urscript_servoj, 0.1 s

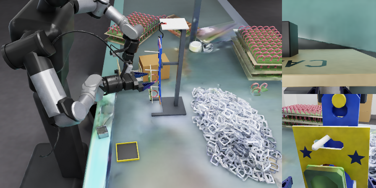R joints -31 -30 69 -107 61 55 4, 445 21 211, 93 37 -2, 37 -93 0, 84. L joints -54 67 -71 -77 -86 -74 59, 296 350 43, -33 -6 -94, -19 98 1, 26. Camera 384 -1032 962, 1 78 -63, 100 -2 -1
servoj([-0.5391, -0.5291, 1.2000, -1.8619, 1.0560, 0.9517, 0.0765]) # right
rq_move(49) # right
servoj([-0.9415, 1.1674, -1.2319, -1.3449, -1.5066, -1.2836, 1.0210]) # left
rq_move(192) # left

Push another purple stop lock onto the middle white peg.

servoj([-0.9568, 1.1644, -1.2843, -1.3399, -1.4852, -1.2458, 1.0244]) # left
rq_move(194) # left
